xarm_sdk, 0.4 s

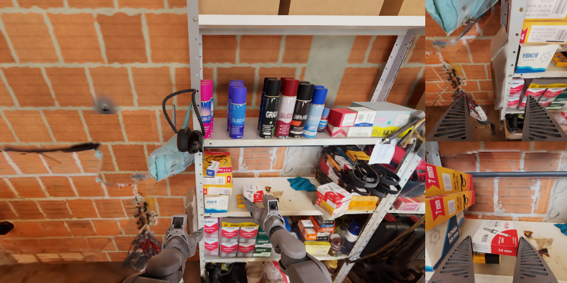R 502 -176 74, 96 8 -29, 8 -100 0, 99. L 342 130 59, 78 0 -62, -1 -100 -1, 119. Base. Camera -110 26 685, 89 0 -45, 0 -100 0
right.set_servo_cartesian([502.4, -176.2, 74.4, 179.9, -73.4, 4.8])
right.set_gripper_position(703)
left.set_servo_cartesian([342.0, 129.8, 59.0, -179.0, -51.4, -1.3])
left.set_gripper_position(841)
base.move(0.0, 0.0, 0.0)

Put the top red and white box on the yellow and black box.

right.set_servo_cartesian([502.4, -143.5, 49.3, 179.5, -73.3, 10.4])
right.set_gripper_position(579)
left.set_servo_cartesian([342.0, 129.8, 58.9, -178.9, -51.4, -1.3])
left.set_gripper_position(846)
base.move(-0.2, -0.1, 0.0)
